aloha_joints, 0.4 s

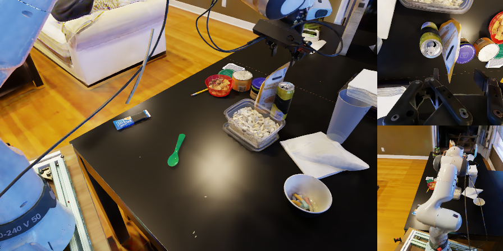R joints -1 44 8 -78 7 139 -14, 807 103 233, 29 20 -94, -25 96 13, 66. Camera 149 -391 623, 38 64 -67, 85 -52 -1
[-0.018, 0.761, 0.146, -1.368, 0.128, 2.434, -0.237, 0.75]

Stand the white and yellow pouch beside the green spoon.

[-0.007, 0.827, 0.146, -1.341, 0.125, 2.472, -0.237, 0.75]
